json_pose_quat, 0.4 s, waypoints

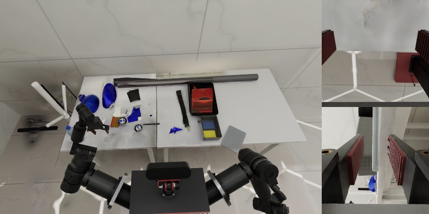R 242 -587 4, 86 51 2, 2 1 -100, 29. L 385 467 147, 3 0 -100, 3 -100 0, 86. Camera -163 12 1289, 55 0 -83, -3 -100 -3
{"right": {"position": [0.242, -0.587, 0.004], "rotation": [0.622, -0.609, 0.346, -0.351], "gripper": 0.029}, "left": {"position": [0.385, 0.467, 0.147], "rotation": [0.000, -1.000, -0.014, -0.017], "gripper": 0.086}}

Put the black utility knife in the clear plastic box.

{"right": {"position": [0.233, -0.594, 0.006], "rotation": [0.617, -0.613, 0.347, -0.350], "gripper": 0.030}}
